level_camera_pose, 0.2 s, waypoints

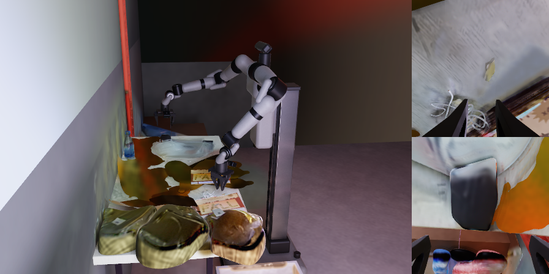R -263 716 2208, -5 100 -1, -98 -5 -21, 89. L 66 794 1493, -3 100 1, 82 3 -57, 24. Camera 840, 0 34 94, 100 0 0
R434679802495600499402495479089 L517698623497600501582503443024

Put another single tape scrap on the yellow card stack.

R434679802495600499402495479090 L520699626501600500587499450025
